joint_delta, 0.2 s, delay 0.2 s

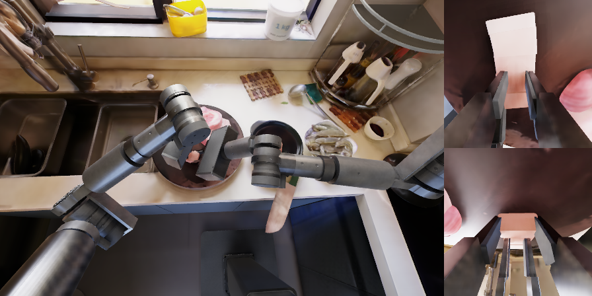R joints -21 111 2 -59 -120 -53 13, 475 215 55, 21 55 -81, -94 34 -1, 31. L joints -132 -83 144 -100 -39 117 -129, 487 248 64, 3 4 -100, 91 -41 1, 17. Camera 249 172 654, 40 -6 -92, -4 -100 5

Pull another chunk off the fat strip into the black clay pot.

R502473492443482491541499 L500500500500500500500499
